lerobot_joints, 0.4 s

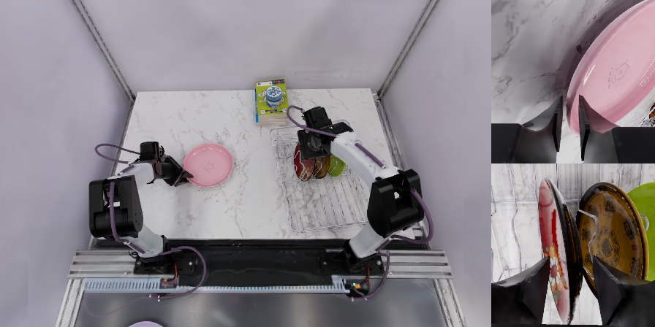R joints 19 94 73 -42 10 10, 352 -198 114, 47 0 -88, 12 -99 7, 45. L joints 8 91 43 -16 22 -40, 315 262 23, 44 -32 -84, 56 -63 54, 17. Camera -159 11 955, 49 3 -87, 0 -100 -3
{"right_j1.pos": 19.3, "right_j2.pos": 94.2, "right_j3.pos": 73.0, "right_j4.pos": -42.4, "right_j5.pos": 10.0, "right_j6.pos": 9.7, "right_grip.pos": 53, "left_j1.pos": 8.2, "left_j2.pos": 91.3, "left_j3.pos": 42.9, "left_j4.pos": -16.0, "left_j5.pos": 22.3, "left_j6.pos": -40.3, "left_grip.pos": 20}

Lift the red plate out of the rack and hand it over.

{"right_j1.pos": 19.1, "right_j2.pos": 93.8, "right_j3.pos": 71.7, "right_j4.pos": -41.3, "right_j5.pos": 9.3, "right_j6.pos": 10.1, "right_grip.pos": 0, "left_j1.pos": 11.9, "left_j2.pos": 80.1, "left_j3.pos": 43.3, "left_j4.pos": -26.6, "left_j5.pos": 28.8, "left_j6.pos": -39.5, "left_grip.pos": 42}
